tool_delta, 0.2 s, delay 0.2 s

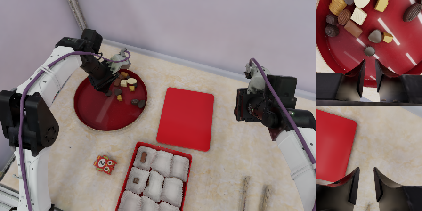R 277 614 301, -5 76 65, 100 0 8, 32. L -213 684 437, 30 94 14, 46 -2 -89, 22. Camera 750, 0 89 46, 100 0 0

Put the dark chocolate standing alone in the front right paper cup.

R500500500500500500501 L498499521501500500521
